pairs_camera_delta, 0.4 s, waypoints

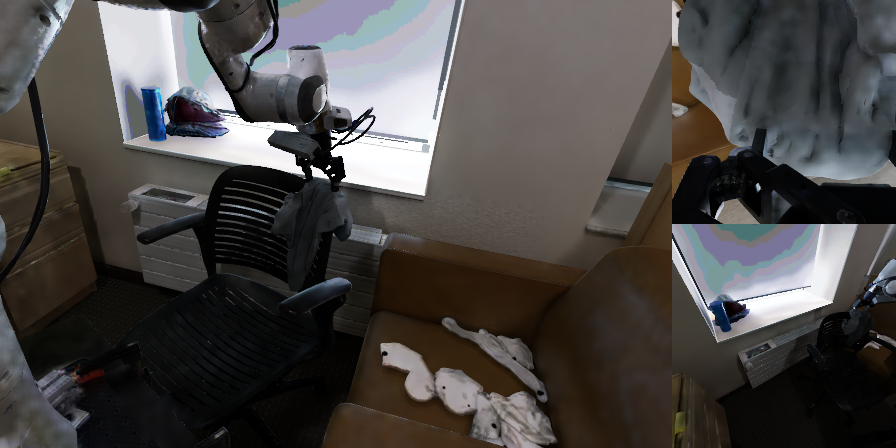R -36 -98 993, 9 78 62, -75 -36 55, 88. Camera 500, 8 -88 -48

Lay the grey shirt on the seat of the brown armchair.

position x=+2 y=-1 z=+3 rotation rx=+1.1 ry=-0.6 rz=-0.8
